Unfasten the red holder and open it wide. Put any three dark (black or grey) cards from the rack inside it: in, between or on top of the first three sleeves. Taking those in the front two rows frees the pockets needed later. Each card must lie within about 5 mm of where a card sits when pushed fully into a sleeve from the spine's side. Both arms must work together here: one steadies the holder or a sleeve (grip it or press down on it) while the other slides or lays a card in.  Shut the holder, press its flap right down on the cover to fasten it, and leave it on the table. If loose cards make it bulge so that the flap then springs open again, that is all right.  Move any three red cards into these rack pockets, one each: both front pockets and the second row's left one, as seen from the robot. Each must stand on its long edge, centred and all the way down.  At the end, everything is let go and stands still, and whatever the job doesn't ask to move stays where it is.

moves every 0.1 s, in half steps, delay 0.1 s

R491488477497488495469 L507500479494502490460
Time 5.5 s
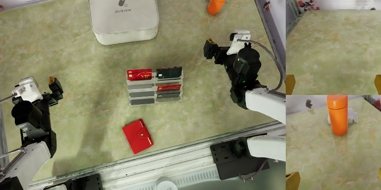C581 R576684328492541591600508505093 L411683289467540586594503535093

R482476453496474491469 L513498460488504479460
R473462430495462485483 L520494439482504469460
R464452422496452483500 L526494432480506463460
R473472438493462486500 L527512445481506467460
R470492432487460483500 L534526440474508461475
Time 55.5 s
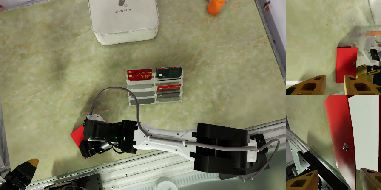C581 R456695230435570470563572529047 L415683223539559571550422537021

R500506502
hold
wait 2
R498494502
R498492502
R496486499
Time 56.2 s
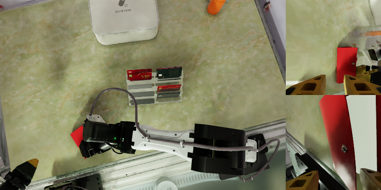C581 R456696230436571471565571528047 L415683223539559571550422537021

R497482497
R493478496
R491472494
R488468491
R486468489
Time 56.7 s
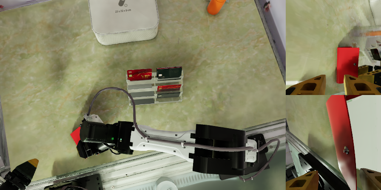C581 R454694230436571471565570528047 L415683223539559570550422537021

R483468486502498500500
R481472485
R477478483501498496500
R477490483
R476502480500500492500
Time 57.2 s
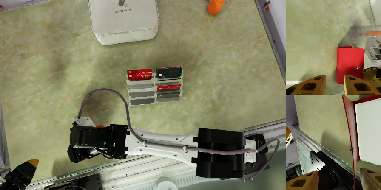C581 R449686227435570471563572530047 L415683222539559570550422538021

R476508478500500492500
R475512476502502492495
R475514476501502494495
R475520476
R474524480
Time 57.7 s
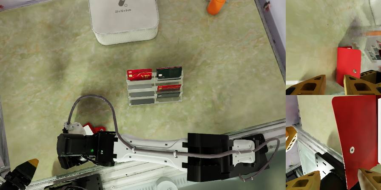C581 R442686222436571471565570530043 L415683222539559570550422538021

R475530482
R477532484
R481534485
R484532488
R488528491
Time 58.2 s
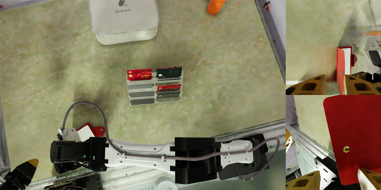C581 R437691218437572471566569530043 L415683222539559570550422538021

R489524493
R491514496
R493508496
R498484502502500502500
R503464507
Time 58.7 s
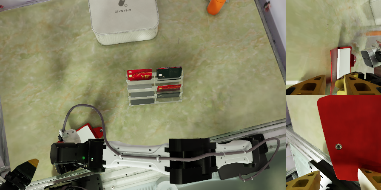C581 R436695217438573472567568530043 L415683222539559570550422538021

R517452522502494498476
R530442538505490495476
R544434557508484494488
R553422572507478495500
R550416571506478499500
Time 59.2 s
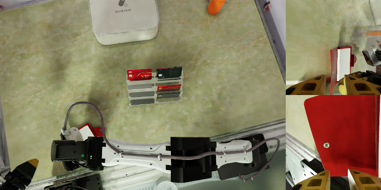C581 R441696221446579472572561533020 L415683222539559570550422538021

R546412560506476501500
R542416542503474503500
R540424530503474503500
R540430523502478502500
R531434519501482504500
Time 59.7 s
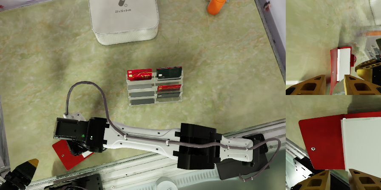C581 R447691232453583471572555542020 L415683222539559570550422538021

R525432518499484506500
R521430517498486508500
R519432517498486508500
R521436517498488508500
R521436517498488508500
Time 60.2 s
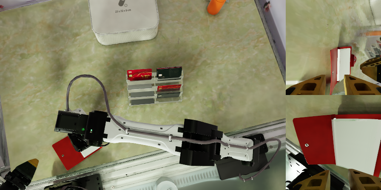C581 R451689235458585469572552546020 L415683222539559570550422538021

R521438517498488508500
R515438514498490510500
R510438509497492512500
R509440504497492512500
R508440502497492512500
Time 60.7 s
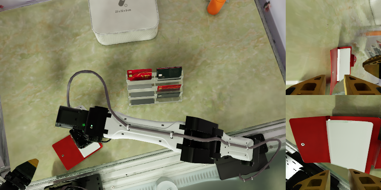C581 R452689237460586469572551548020 L415683222539559570550422538021

R508440502497492512500
R508440502497494512500
R505444503497496512500
R503460503498496508500
R504488501
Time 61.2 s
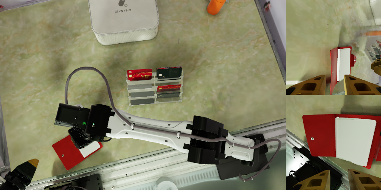C581 R453681238456584468567555549020 L415683222539559570550422538021

R505512497
R503516497
R500516500
R500516500
R498514500
